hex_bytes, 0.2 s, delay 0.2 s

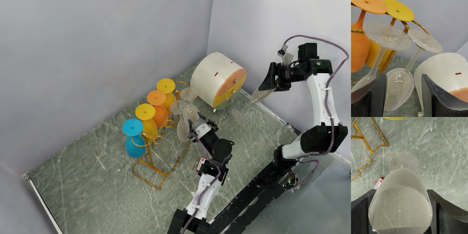R 373 842 725, -59 68 43, 81 51 30, 53. L 67 804 547, -56 -13 82, 75 -52 42, 38. Camera 1153, 0 82 57, 100 0 0

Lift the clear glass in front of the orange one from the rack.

7688E48207197EA74F9197B57A381D7CA7FB9228F4
